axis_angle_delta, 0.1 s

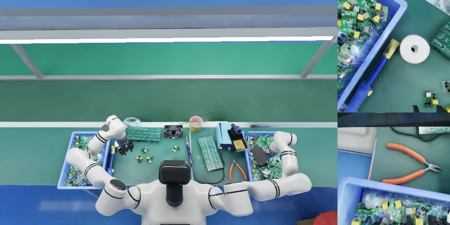R 257 -490 80, 0 7 -100, 98 20 2, 33. L 295 266 143, 0 0 -100, 57 -82 0, 33. Camera -149 9 1279, 53 2 -85, 1 -100 -1

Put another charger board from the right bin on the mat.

right position: -0.1 0.1 -0.5; rotation: 0.48 0.55 -0.69 0.2; gripper: 3.4
left position: 0.0 0.0 0.0; gripper: 3.4
